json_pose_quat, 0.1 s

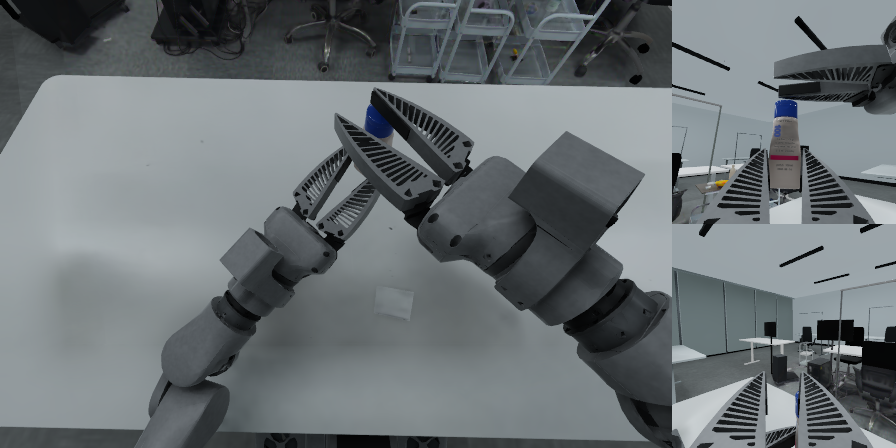R 574 22 347, 75 67 0, 67 -75 -1, 42. L 592 9 250, 66 -65 37, -71 -71 0, 43. Camera 338 52 589, 44 -1 -90, 0 -100 1
{"right": {"position": [0.574, 0.022, 0.347], "rotation": [0.255, -0.661, -0.249, -0.660], "gripper": 0.042}, "left": {"position": [0.592, 0.009, 0.250], "rotation": [0.317, 0.518, -0.212, 0.766], "gripper": 0.043}}

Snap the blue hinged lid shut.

{"right": {"position": [0.571, 0.023, 0.342], "rotation": [0.252, -0.661, -0.250, -0.661], "gripper": 0.043}, "left": {"gripper": 0.000}}
